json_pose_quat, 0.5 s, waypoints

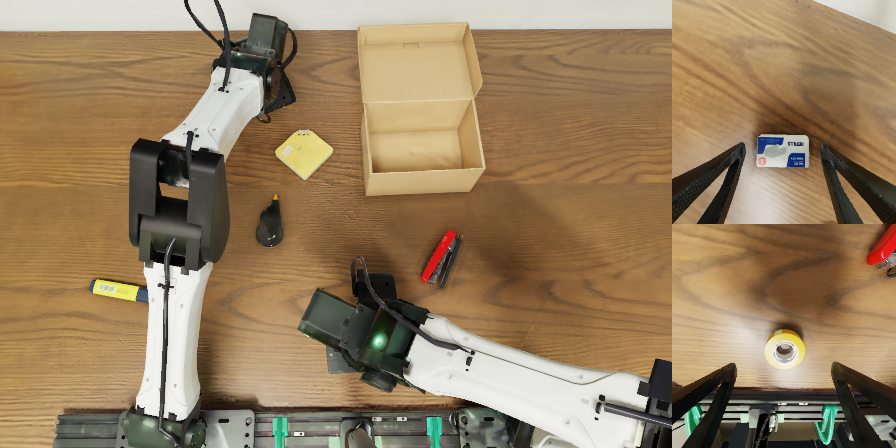R 128 -27 67, 10 -1 -99, 7 -100 2, 91. L 584 180 27, 45 20 -87, 41 -91 1, 76. Camera 66 34 789, 33 -1 -94, -1 -100 0
{"right": {"position": [0.128, -0.027, 0.067], "rotation": [0.006, 0.998, 0.035, 0.051], "gripper": 0.091}, "left": {"position": [0.584, 0.180, 0.027], "rotation": [0.050, -0.946, -0.202, -0.250], "gripper": 0.076}}

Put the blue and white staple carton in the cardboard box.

{"right": {"position": [0.127, -0.026, 0.067], "rotation": [0.004, 0.998, 0.033, 0.046]}, "left": {"position": [0.579, 0.182, 0.019], "rotation": [0.054, -0.948, -0.201, -0.239], "gripper": 0.060}}
